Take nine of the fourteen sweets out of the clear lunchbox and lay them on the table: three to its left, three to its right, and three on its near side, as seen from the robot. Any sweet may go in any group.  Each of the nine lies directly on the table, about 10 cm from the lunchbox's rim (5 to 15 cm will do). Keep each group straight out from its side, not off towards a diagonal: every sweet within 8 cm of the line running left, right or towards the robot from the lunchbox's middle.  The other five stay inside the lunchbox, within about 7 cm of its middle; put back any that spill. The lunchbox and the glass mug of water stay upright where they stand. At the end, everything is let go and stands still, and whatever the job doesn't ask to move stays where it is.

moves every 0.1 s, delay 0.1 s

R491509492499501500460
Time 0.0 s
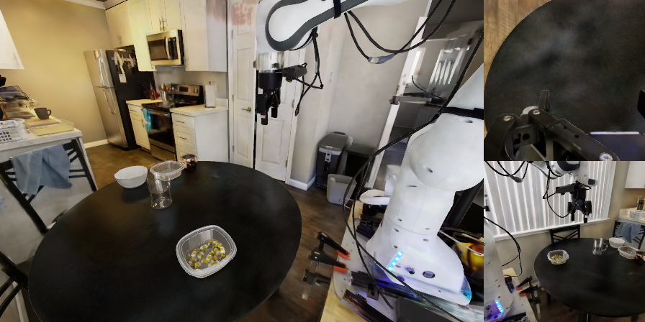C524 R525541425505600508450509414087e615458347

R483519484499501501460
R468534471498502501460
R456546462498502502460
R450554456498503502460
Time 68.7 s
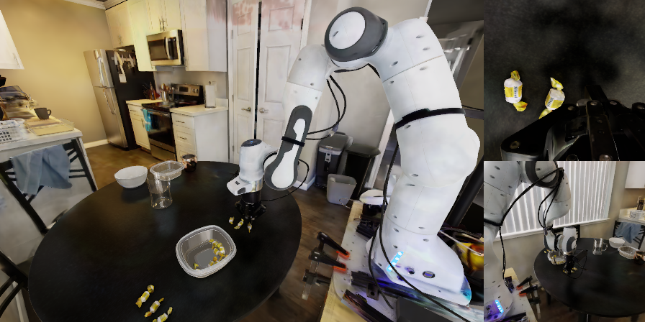C524 R508641408501600500597500474002e570482392

R500505498
R500505498
R500504498
R500504499
R500503499
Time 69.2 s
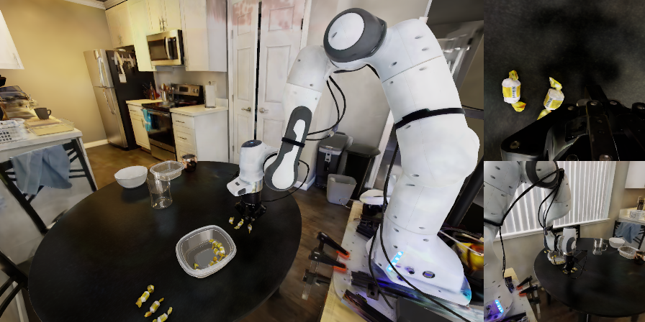C524 R509642407500600500597500474002e569483392

hold
hold
hold
hold
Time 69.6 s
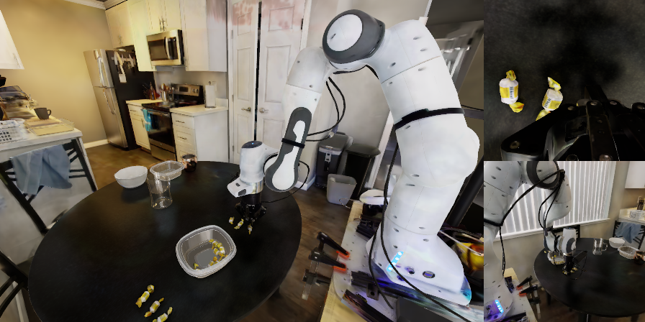C524 R509643407500600500597500474002e569483392

hold
hold
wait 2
R500499500500500500526
R500499500500500500526
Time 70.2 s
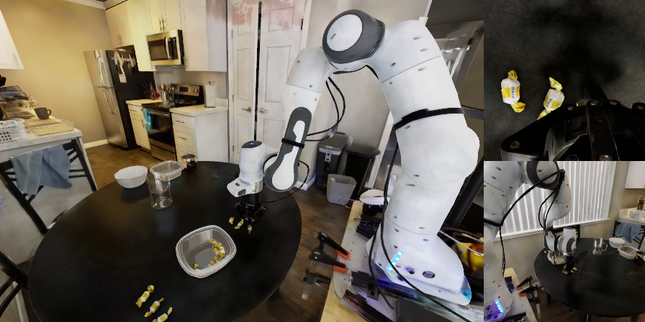C524 R508643407500600500597500474009e569483392

R500498500500500500524
R501498500500500500514
R504484498
R508470495
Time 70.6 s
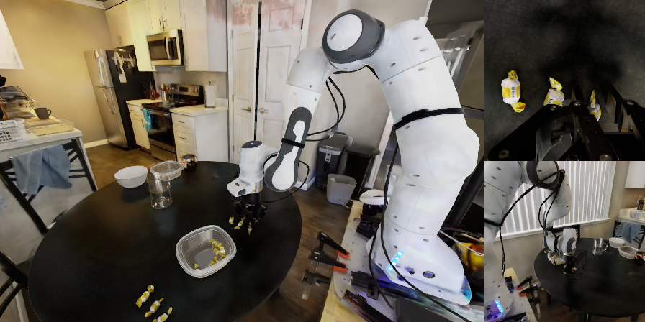C524 R508643407500600500597500474028e570482392

R503453489499507500500
R501440483498513498500
R493442472496527496500
R485450463494539494500
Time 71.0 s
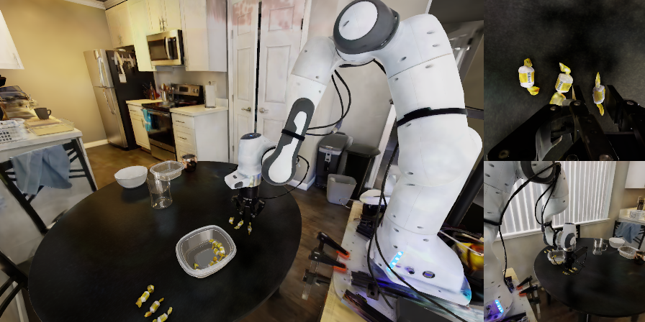C524 R503629403498600497590501457028e574477387

R479464454493547493500
R473476450492551493500
R467485448491553493500
R464490448490554494500
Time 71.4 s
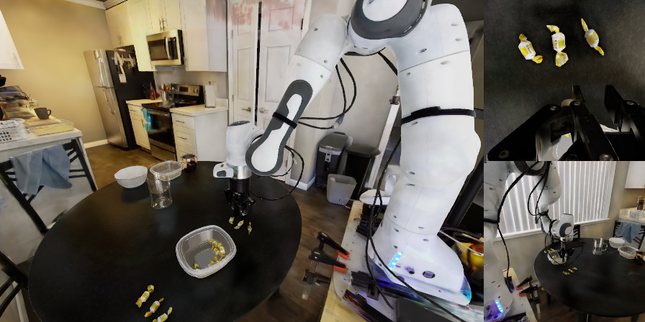C524 R494622391499600492563495422028e574473380

R462494449489555494500
R461499450489555494500
R461503451489555493500
R460507451488555493500
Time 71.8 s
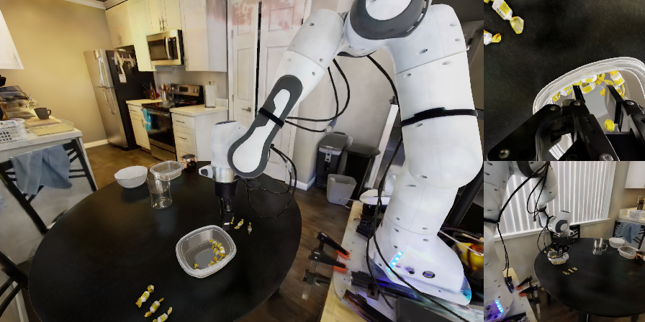C524 R480620374495599484504484401028e567476376

R460512451490548494500
R460517452491542496500
R468524461494527497500
R477529470495516498500
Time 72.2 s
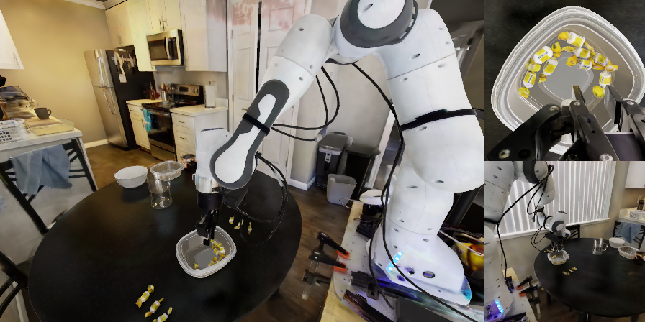C524 R469625361491598480466479408028e559481373

R486527482496508499500
R492523491497505499500
R495515496498503500500
R497507498
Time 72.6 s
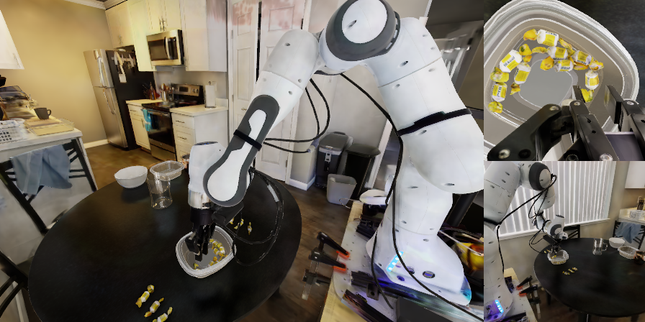C524 R467631358491597479462477410028e555485372

R498502497
R499499497
R500499496
R500499496
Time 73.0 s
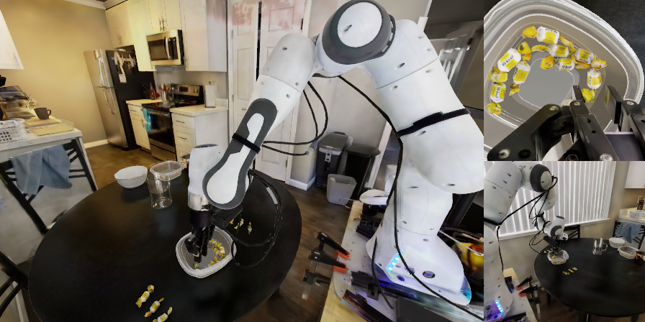C524 R466632358490597479462477410028e554486373

R501502496
R500505496
R500505498
R500505499
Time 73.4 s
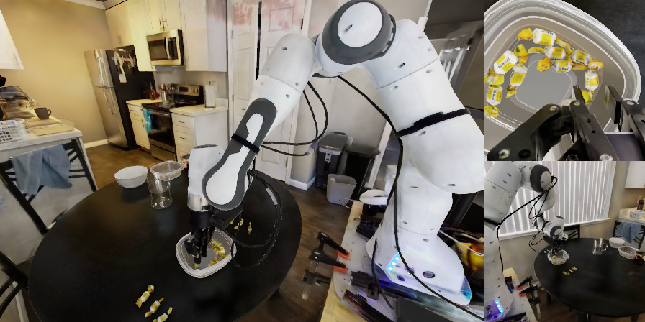C524 R467632357490597479461477411028e553486372

R500503499
R499502500
hold
hold
hold
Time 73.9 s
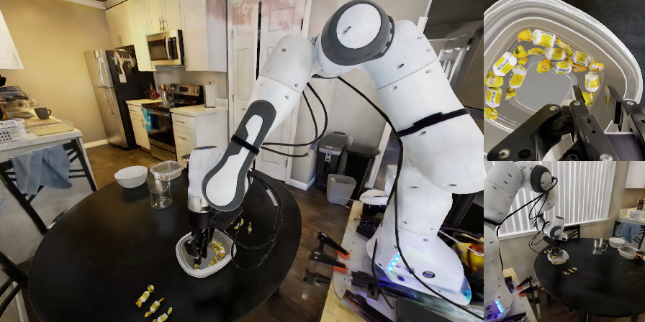C524 R466633357490597479461477411028e553487372

hold
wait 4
R500502499
R500505498
R499508498
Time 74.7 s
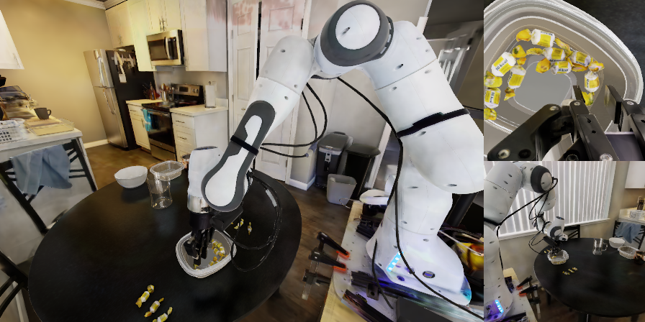C524 R466633357490597478461476411028e552487372

R499510497500499500500
R498510498
R498510498500498500500
R497510498
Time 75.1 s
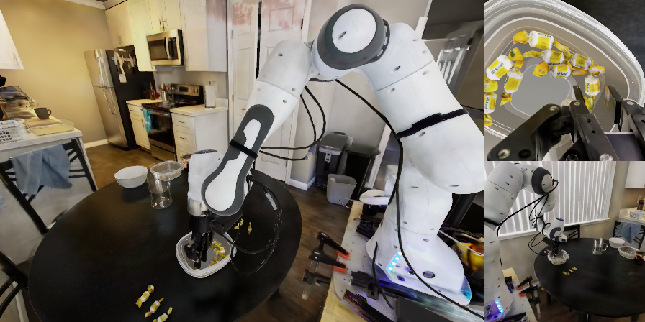C524 R466636356491597478462476411028e551489372

R497510498
R497509498
R498507499
R499504500
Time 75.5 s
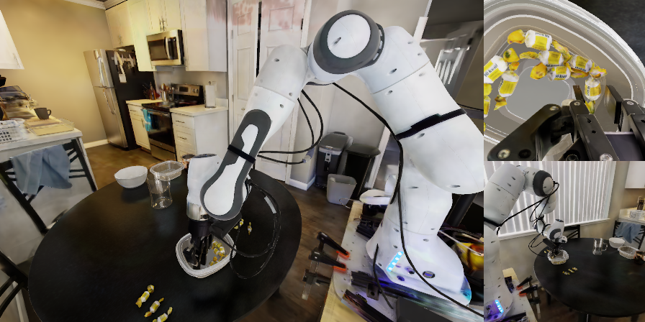C524 R466639355491597478462476411028e549491372

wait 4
R500502501
R499504501
R499507501
R499509500
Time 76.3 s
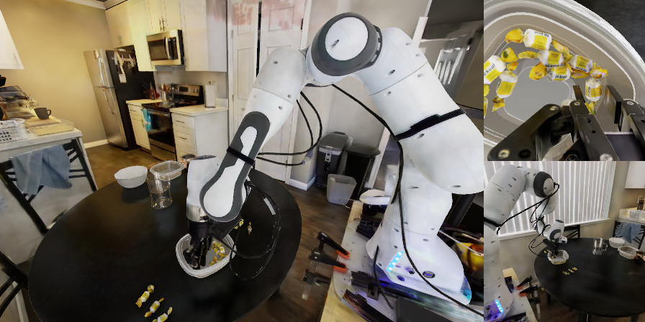C524 R465640355491597478462476411028e549492373

R500509500
R500508500
R500506500
R500504500
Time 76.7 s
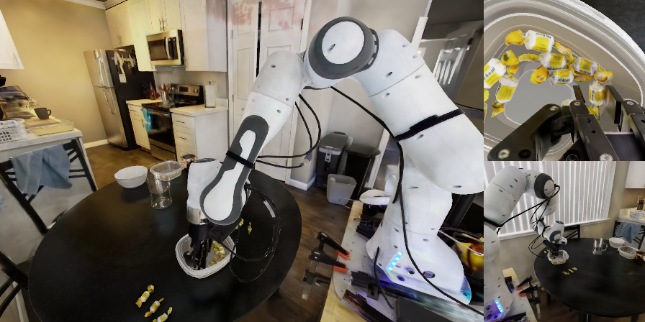C524 R465642355491597478462476411028e548493373

R500503500
R500502501
R500502501500499500472
R500503501500499500472
